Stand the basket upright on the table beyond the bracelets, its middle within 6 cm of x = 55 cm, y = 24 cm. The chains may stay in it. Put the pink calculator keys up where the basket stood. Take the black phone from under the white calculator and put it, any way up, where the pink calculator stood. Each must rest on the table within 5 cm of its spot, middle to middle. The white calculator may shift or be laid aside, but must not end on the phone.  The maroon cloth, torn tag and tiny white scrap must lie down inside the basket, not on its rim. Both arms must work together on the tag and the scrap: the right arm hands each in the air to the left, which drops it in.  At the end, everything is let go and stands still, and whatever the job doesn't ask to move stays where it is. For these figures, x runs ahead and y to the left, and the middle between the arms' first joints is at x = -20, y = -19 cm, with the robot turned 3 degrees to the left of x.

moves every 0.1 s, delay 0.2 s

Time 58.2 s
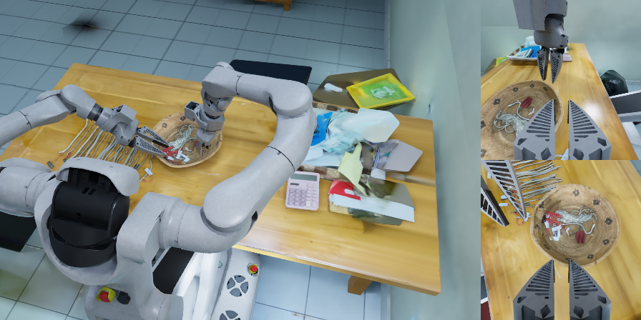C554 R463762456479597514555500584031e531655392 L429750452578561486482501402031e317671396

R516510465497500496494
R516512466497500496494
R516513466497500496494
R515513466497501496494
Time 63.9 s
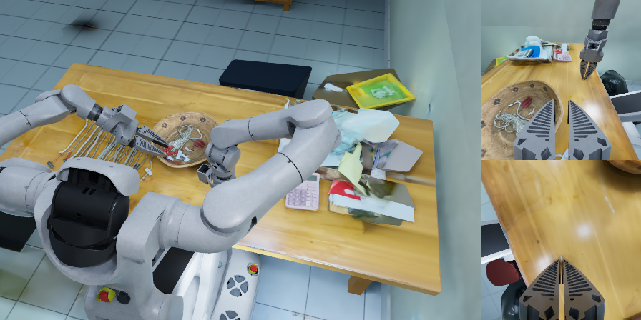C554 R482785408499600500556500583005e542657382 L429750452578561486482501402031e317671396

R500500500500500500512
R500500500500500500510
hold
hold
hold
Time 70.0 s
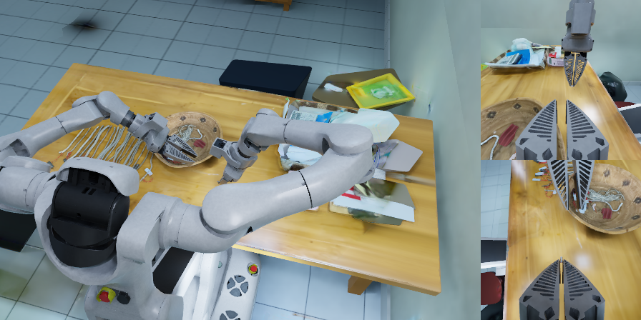C554 R478770430464592514538501592005e556657360 L455757446578558478473500404021e329686406

R501501508502498504500 L513501499
R500500509502497505500 L513502498
R500500509502498505500 L513502499500501500500
R501501508502498504500 L511501500e507498508
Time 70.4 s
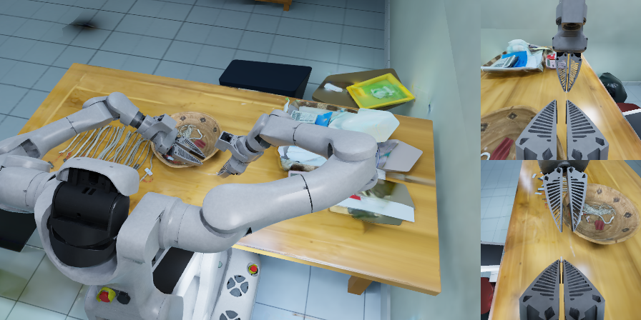C554 R477767437454587516534501594005e557659357 L462758445578558476471500404021e333689409

R500501506502498503500 L508501500e505496507
R501501505501499502500 L507497502501501499500
R501501505501499502500 L506498501
R500500505502499502500 L507499499
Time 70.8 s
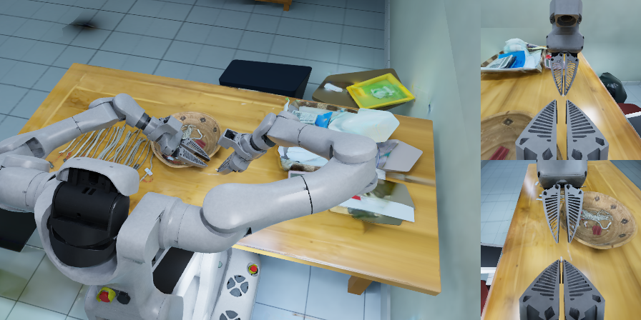C554 R477766440449584517532500595005e557661356 L466759444578558475470500405021e336689411

R500500505502498502500 L506501499
R501500505501498502500 L506502500
R501501503 L504501502
R500502501 L502500502
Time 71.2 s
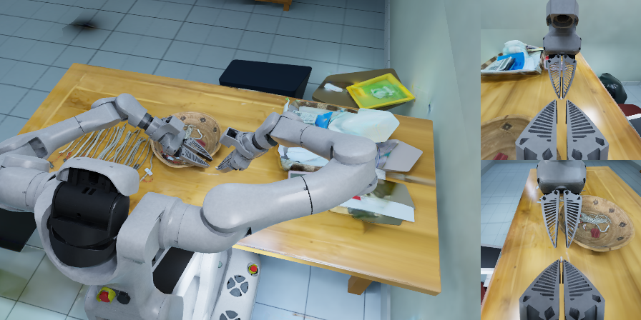C554 R477766442446582517530500595005e557661356 L468759444578557474469500405021e337690412

R500502500
R500502500
R500502500
R501502500
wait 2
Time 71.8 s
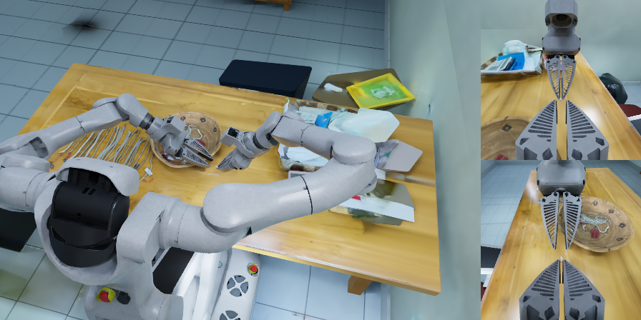C554 R476766442445582517530500595005e557662357 L469759444578557475469500405021e338690412

hold
L504504499
L507506498
L507506498
L506505499
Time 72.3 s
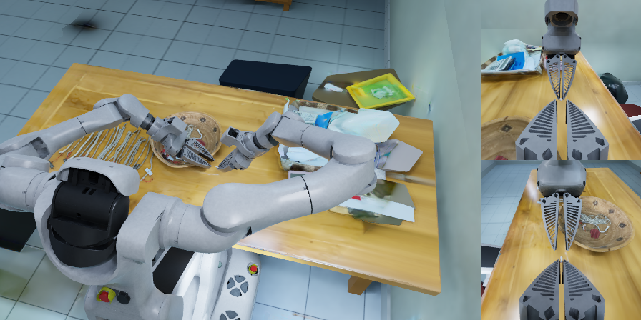C554 R477766442445582517529500596005e557662357 L470760444578557475469500405021e338691412

L505505499
L504504499
L503503499
L504503499
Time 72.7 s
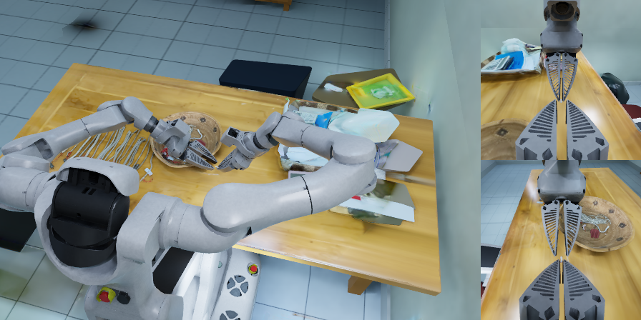C554 R477766442445582517529500596005e557662357 L472762443578557475469500405021e340692413

L504503498
L503502499
L501501499500501500495
L500501500500500500495
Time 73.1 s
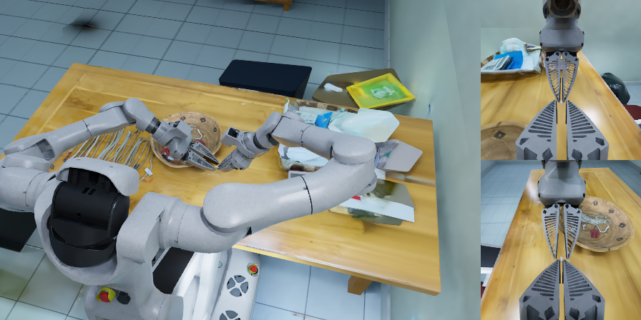C554 R477766442445582517529500596005e557662357 L473763443578557475469500405021e341693413

L500499499500500499495
L500499499500500499495
L500499499500500500495e500496502
L500499500500500500495e500496503
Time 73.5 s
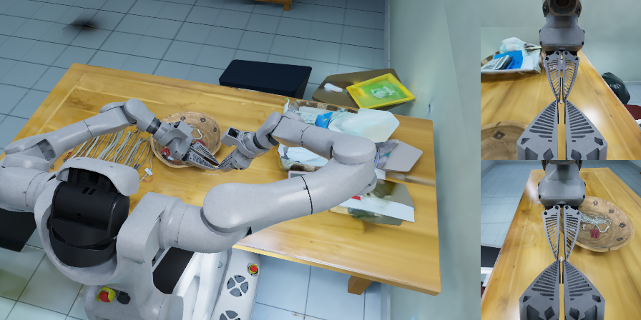C554 R477766442445582517529500596005e557662357 L474763443578557475469501405012e341693413

L500498501500500499495
L501499499500500499495
hold
hold
